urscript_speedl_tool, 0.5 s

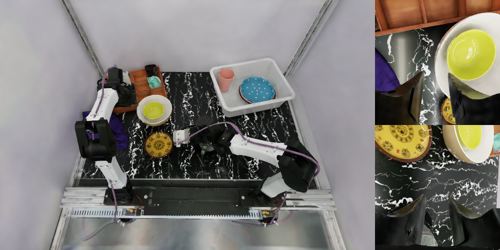R -6 829 449, -72 56 41, -3 -62 79, 32. L -279 833 618, 11 84 53, 98 -19 10, 32. Camera 975, -1 86 51, 100 1 0

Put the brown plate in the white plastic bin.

speedl(in_tool([0.067, -0.105, 0.070, 0.15, 0.22, -0.30]), a=5) # right
rq_move(156) # right
speedl(in_tool([0.000, 0.000, 0.000, 0.00, 0.00, 0.00]), a=5) # left
rq_move(159) # left
